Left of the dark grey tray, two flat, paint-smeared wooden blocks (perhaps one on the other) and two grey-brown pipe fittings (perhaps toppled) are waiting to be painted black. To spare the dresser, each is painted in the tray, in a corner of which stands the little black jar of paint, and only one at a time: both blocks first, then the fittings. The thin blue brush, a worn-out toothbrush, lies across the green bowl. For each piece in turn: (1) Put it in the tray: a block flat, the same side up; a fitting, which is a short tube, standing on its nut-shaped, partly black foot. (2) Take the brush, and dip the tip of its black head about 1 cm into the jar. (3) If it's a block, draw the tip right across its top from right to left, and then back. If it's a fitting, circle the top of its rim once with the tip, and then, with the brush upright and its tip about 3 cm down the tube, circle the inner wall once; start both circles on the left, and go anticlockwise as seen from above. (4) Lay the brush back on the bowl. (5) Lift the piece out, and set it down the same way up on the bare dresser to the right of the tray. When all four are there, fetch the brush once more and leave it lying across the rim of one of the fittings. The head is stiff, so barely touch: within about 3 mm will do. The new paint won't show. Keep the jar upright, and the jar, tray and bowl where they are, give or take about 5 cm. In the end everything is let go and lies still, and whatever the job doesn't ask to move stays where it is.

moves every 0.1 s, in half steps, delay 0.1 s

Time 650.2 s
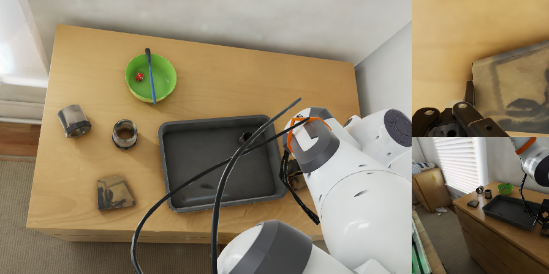C568 R610712302500600499400500491066e542577235

R502502500500498500518
R502500500500500500518
R502498500500500500513
R504498502
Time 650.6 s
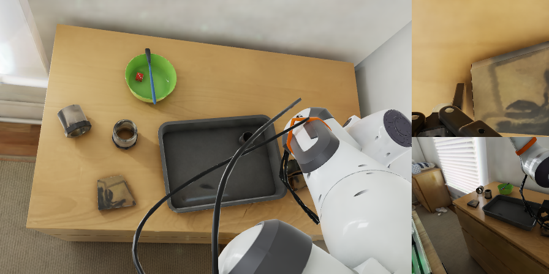C568 R610713302500600499400500491083e543578236

R502498500
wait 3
R500470500
R500442500
R488432495500504500500
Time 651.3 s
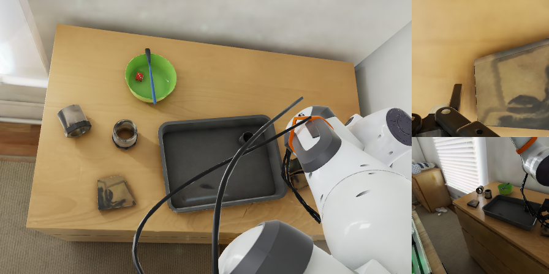C568 R610710303500600499400500490084e542576235

R478446491500508500500
R456480490498514498500
R442490491498520498500
R430498490500524498500
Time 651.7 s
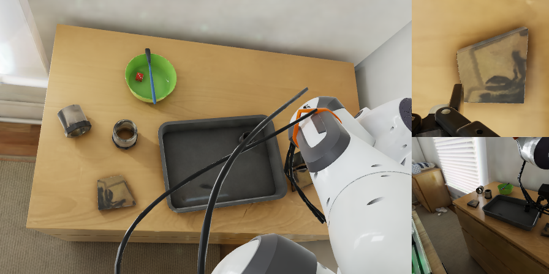C568 R604700302499600499400499498084e537568232

R433498487502524498500
R435498485500524498500
R433498487500524498500
R430498490500524498500
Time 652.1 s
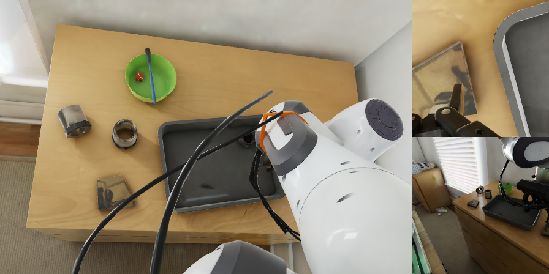C568 R590700300500600499401500516084e530561231

R433498487500524498500
R435498487500524498500
R432498489502524500500
R433498487502524500500
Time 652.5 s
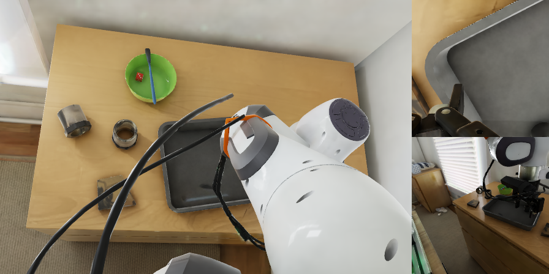C568 R576700298500600499405500533084e523556230

R435498487500524498500
R432498489500524498500
R430498488500524498500
R435498485500524498500
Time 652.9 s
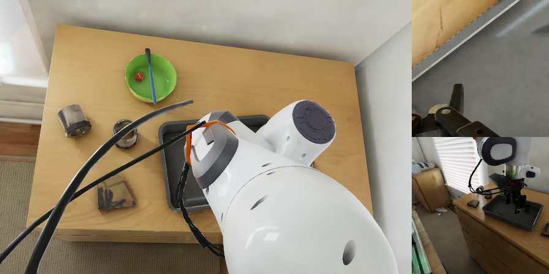C568 R562700296499600499413500549084e516552228

R435496487500524498500
R432498489500524500500
R432498489502524500500
R437498487502524498500
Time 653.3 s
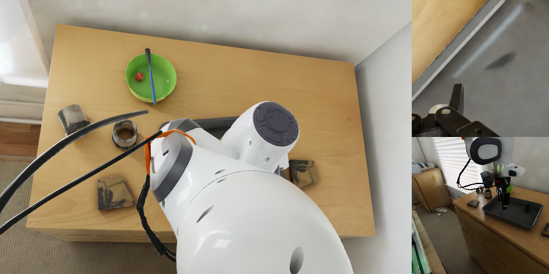C568 R547700294499600499422500563084e510549226

R435498487500524498500
R433498487500524498500
R434498489500524498500
R435498487502524498500
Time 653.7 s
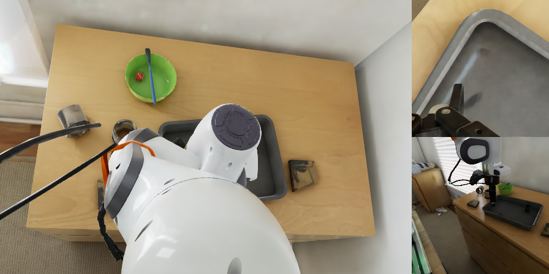C568 R533699292500600499435501576084e504547223

R434498489500524500500
R434498489500526500500
R434496489500526500500
R433496487502524498500
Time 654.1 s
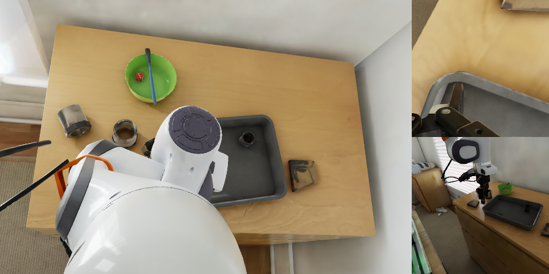C568 R519699290499600499449501586084e499545221

R435498487502524498500
R441500487500522498500
R450498491500518500500
R462496494500514500500
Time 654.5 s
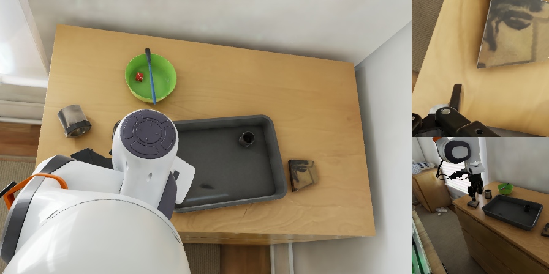C568 R506699288500600499464501593084e495543219

R482498495500508500500
R484500495500508500500
R482500495500508498500
R476500495500508498500
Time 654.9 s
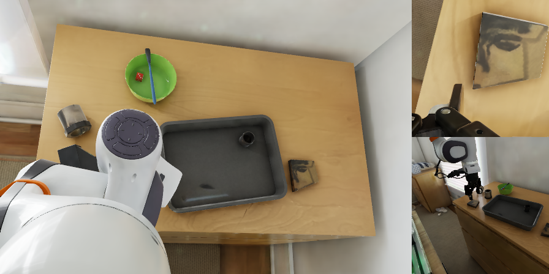C568 R501699287500600499470501596084e493543218

R482498495502506500500
R490498495502506500500
R490498495502506500500
R482500497500506500500
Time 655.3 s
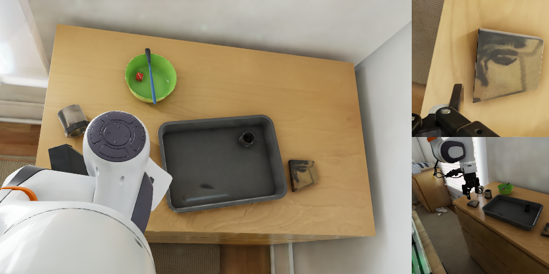C568 R497699287500600499475501597084e492543217

R486500497
R494500498
R498498498
hold
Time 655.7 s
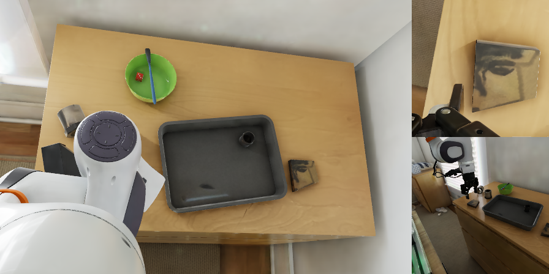C568 R495699286500600499476501597084e491543218

hold
R504522498500504500500
R506538498
R508548502
R504526506
R500516504
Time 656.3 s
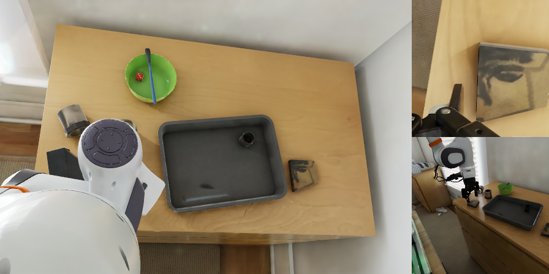C568 R496705286500600499478501598084e490546223

R500516500
R502524500
R502520504
R500514504
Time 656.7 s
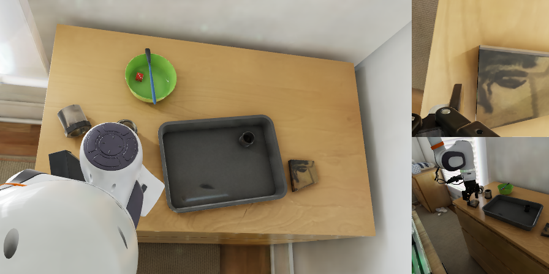C568 R496709286500600499478501598084e490548226

R500514502
R502516500
R502516502
R502508502502502500460
